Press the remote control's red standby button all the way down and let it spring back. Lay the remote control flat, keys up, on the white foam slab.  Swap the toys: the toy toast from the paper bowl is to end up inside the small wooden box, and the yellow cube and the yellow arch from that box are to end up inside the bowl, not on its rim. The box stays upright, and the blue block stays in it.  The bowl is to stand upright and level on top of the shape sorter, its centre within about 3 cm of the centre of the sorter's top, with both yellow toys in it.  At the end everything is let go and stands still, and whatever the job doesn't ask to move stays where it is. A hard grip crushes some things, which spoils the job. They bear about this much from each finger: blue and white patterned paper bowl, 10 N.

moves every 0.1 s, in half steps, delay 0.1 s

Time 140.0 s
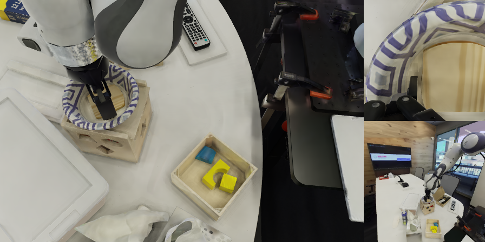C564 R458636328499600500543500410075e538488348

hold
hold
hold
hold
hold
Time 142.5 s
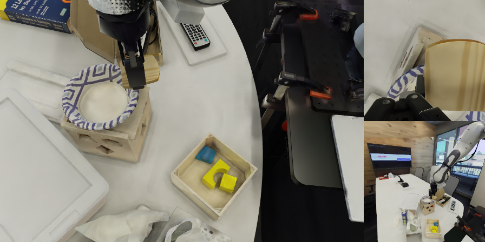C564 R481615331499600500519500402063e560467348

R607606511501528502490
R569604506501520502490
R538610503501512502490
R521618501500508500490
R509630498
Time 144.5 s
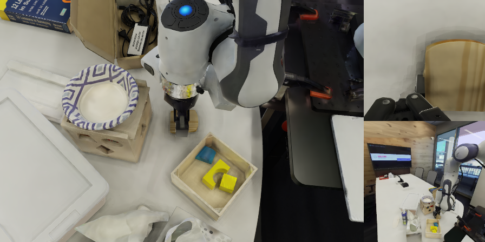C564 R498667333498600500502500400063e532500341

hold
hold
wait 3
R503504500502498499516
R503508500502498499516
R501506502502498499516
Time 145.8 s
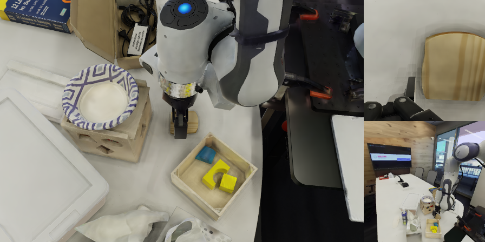C564 R497664333497600500502500400079e534497340

R530340480501508494500
R548358467499514493500
R568396437498526491500
R583428415497534490500
R602468381496548485473
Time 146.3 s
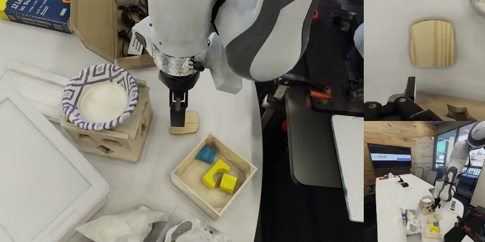C564 R499641327499600500494500400079e548478339

R613496357495560484473
R615520347495564484476
R612534350496566485487
R589544384497552487500
R563548416498540491500
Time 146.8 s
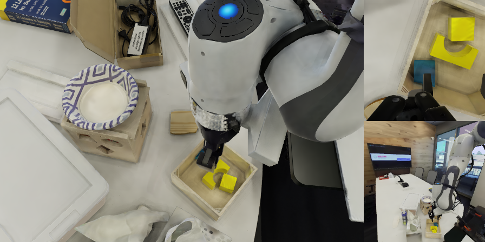C564 R518642300508600496458500409051e554476328

R521544462499522496500
R493538495498508501500
R485526507
R485516507
R488508504
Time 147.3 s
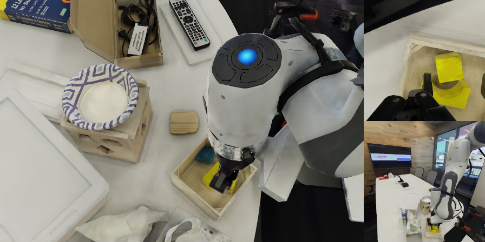C564 R524648293511599495448502415051e552481321

R488502502
R490500500
R491500502
R494502502
hold
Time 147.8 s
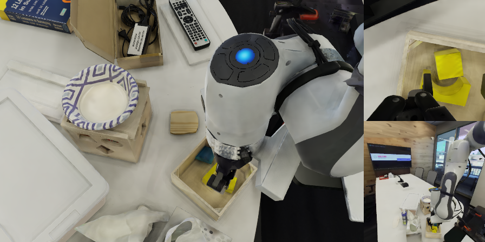C564 R523649294510599495448501415051e551482322

hold
R502500496
R503500495
R502498496
hold
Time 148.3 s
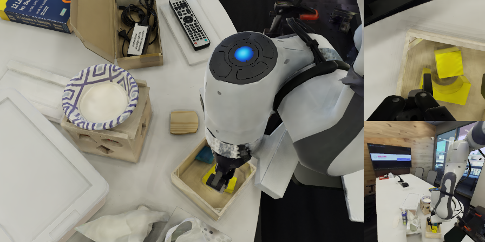C564 R523649294509599494448500414051e551482322

hold
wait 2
R503536497500500497500
R507574497
R509586495
R508588494497500497500
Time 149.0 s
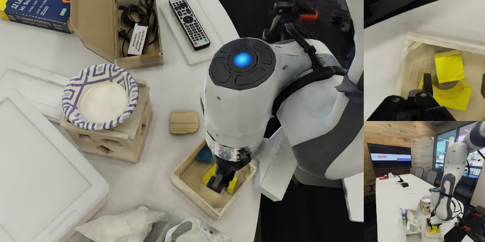C564 R524653293510599494448500414051e549485321

R505566493
R501544494
R496520495
R495504497
R496496495500500500460
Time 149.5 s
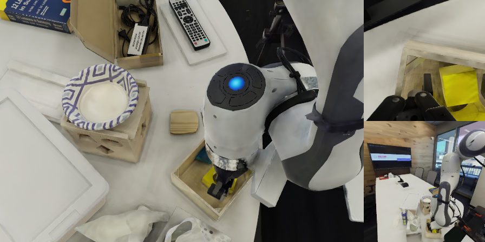C564 R525663293511599494448500414051e542494320

R499496498500500500460
R502496499500500500462
R503496500500500500473
R503496500500500500481
R503496500500500500481
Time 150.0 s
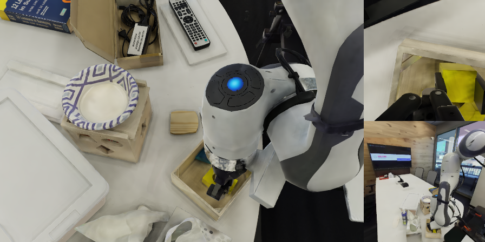C564 R524663293511599493448500414030e543494320

R503448500500500500481
R503402500
R503356503
R509324508
R507322518
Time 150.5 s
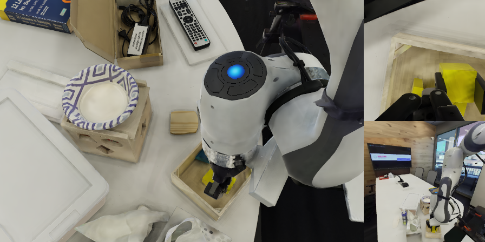C564 R522653291510599492448498414030e547487322

R503332526
R486354540506504498490
R472370548506506498490
R442386562506508498490
R416396574506508498490
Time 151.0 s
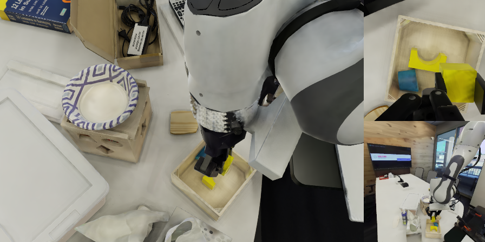C564 R516627294510599491448497415030e564468331

R383412587505510496490
R354426596505510496490
R339438603505510496490
R331448603506508495490
R335460598506506495490
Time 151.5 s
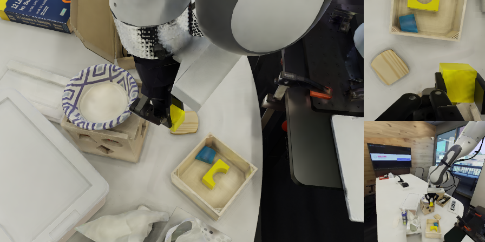C564 R492610310508599490441497419030e567464339

R338472593506506495490
R366506576506504495490
R390534561508502494490
R435574537508500494490
R468602518508498494490
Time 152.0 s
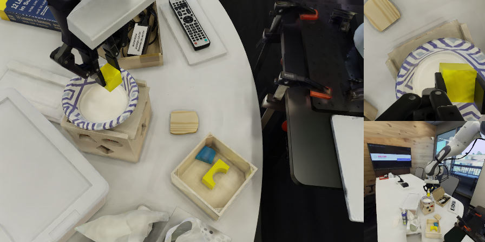C564 R467606324508599489437496422030e557470342

R489588506506498495490
R494562502506498498490
R492530499
R489508499
R490500500
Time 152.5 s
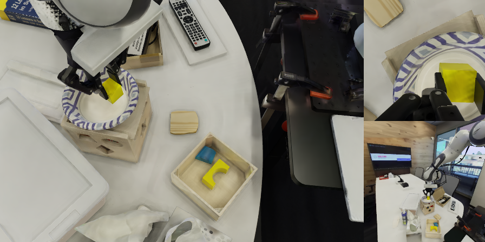C564 R466618325511599491438500422030e549477340

R493500501
R496502501
R498504501
R500504503
R499504506
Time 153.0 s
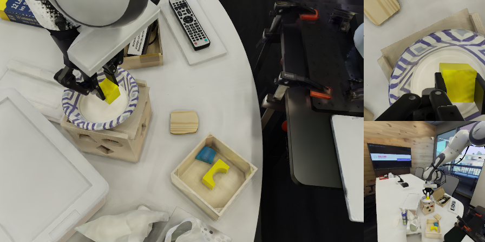C564 R464618325510599491438499422030e549477340

R499502506
R499502506
R499500506
hold
hold
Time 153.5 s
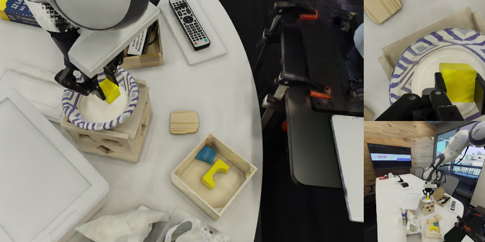C564 R464618325510599492438500421030e548478340

hold
hold
hold
hold
hold
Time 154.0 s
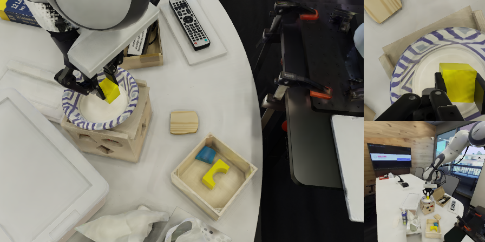C564 R464618325510599493438500422030e548478340

R498536501500490500490
R497572505500480500490
R495578504500482500490
R494572499497490500490
R491550495496494501490
R489528493494496502490
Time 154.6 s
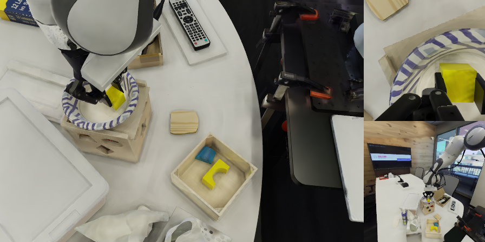C564 R465628327512599495442503419030e544482339

R491510492494496502490
R492498493494496502490
R494496492494496502514
R497496493494496502511
R498498494494496502511
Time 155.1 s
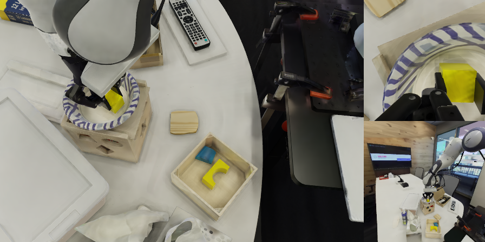C564 R464630327511599495442503418034e543484338

R501498494494496502500
R501452494494496502500
R501408494494496502500
R505368493496496501500
R516342495496494498500
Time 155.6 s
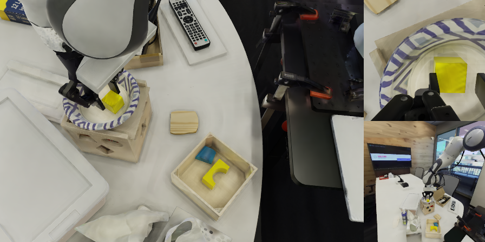C564 R462626326510599495443501418041e545482339

R533358494496488498500
R548386492499482498500
R570436485500468500500
R585474472500454500500
R608524456500436503500
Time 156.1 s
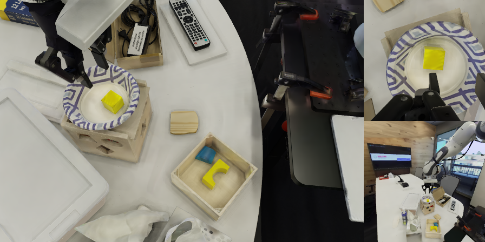C564 R464604323509599494452499412041e555472341

R620556444498420507500
R629586437498410510509
R635602434496404511509
R632602437497404513507
R626602439497404513500
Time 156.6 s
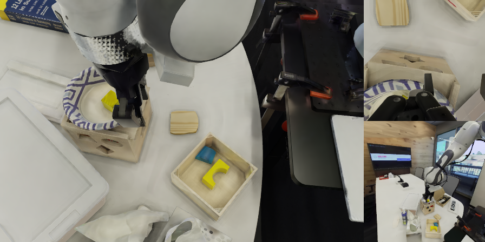C564 R483617311507600498501498400050e558470338

R620600441497404513500
R616600440496404511500
R610598442498410510500
R603596442498414510500
R580586456496432508500
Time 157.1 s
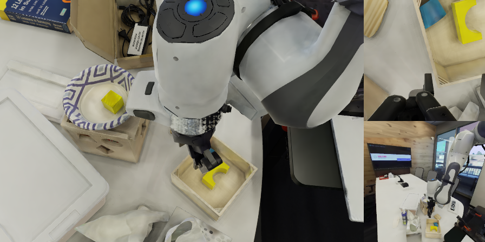C564 R505637298501600499557499418050e554475330

R557576472498448507500
R523552494499472506500
R498530510500490503500
R486512511
R482502509
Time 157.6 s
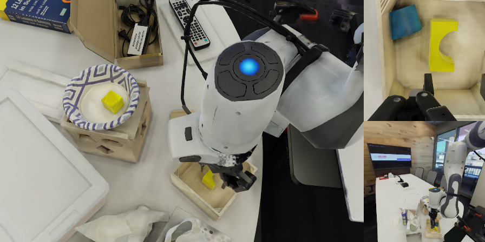C564 R515649293499600499575500434050e550483322

R487498506
R491498505
R494500505
R494500505
R495500504
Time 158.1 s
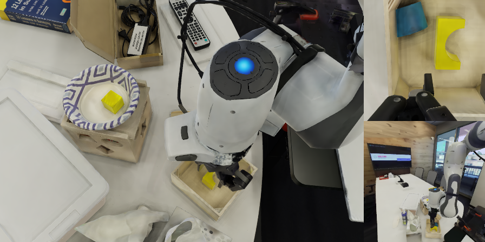C564 R514649294499600499575500434050e550484322

hold
hold
hold
hold
R503538497502502499500
R503578497503506497500
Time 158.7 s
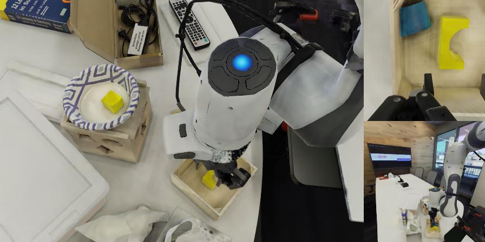C564 R513649294498600498576500435050e549485322

R502590496503506497500
R499590496504506499500
R495566494503506500500
R494542492503506500500
R492518491501506502500
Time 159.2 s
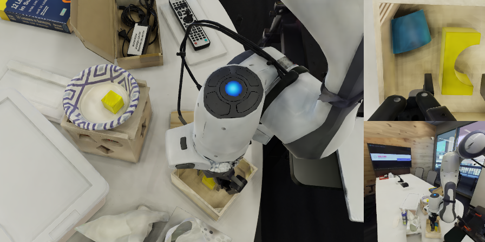C564 R514662295500600499576499435050e543494318

R492500493501506502500
R495494494501506502461
R497494497501506502461
R500494497503506500464
R500494497503506500475
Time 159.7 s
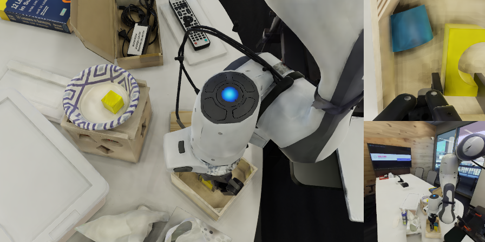C564 R513663294500600499576499435034e542496318

R500494497503506500479
R500494497503506500479
R500450497503506500479
R502404499
R503362503
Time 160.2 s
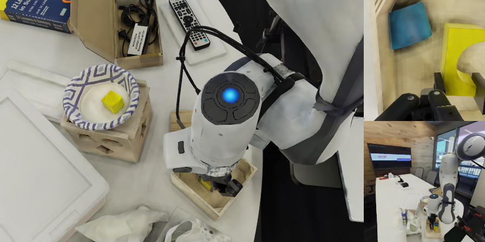C564 R512662293499600499575500433032e544494318

R510330510
R514326514
R518332519
R507350531502498496490
R495368538
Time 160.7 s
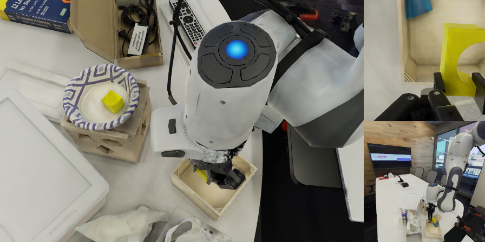C564 R509637292498600500573501432032e556476326

R475386546500494497490
R461398550499492496490
R434408561499490496490
R407414570500488497490
R375428578500486497490
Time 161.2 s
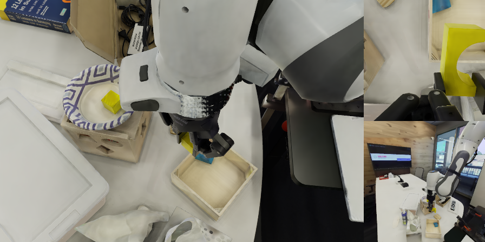C564 R500617299498600500574501433032e566465337

R355444582500484497490
R340460586499484496490
R330474586501484494490
R332488582499484493490
R334500578499484493490
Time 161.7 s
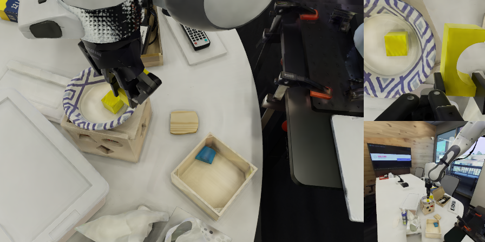C564 R473605315497600501579503439032e562466343

R365530558498486494490
R392554544498490494490
R436586523498492494490
R468604508499494496490
R487584500499496496490
